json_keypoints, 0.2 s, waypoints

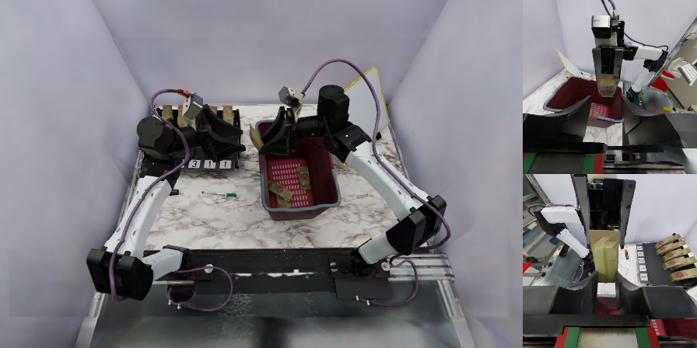R 250 27 389, -12 99 -6, 97 11 -20, 31. L 248 91 420, 16 -98 13, -97 -13 23, 60. Camera -170 39 957, 50 -1 -87, -1 -100 0
{"right": {"points": [264.6, -91.5, 396.8, 225.1, 24.6, 394.3, 274.6, 30.1, 384.4]}, "left": {"points": [228.4, 208.7, 404.7, 209.1, 86.1, 429.2, 286.5, 96.5, 411.0]}}

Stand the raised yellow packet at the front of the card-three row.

{"right": {"points": [264.6, -91.5, 396.8, 227.6, 24.8, 393.7, 272.1, 29.8, 384.8]}, "left": {"points": [229.8, 204.8, 406.0, 210.2, 82.4, 431.3, 288.3, 92.9, 414.4]}}
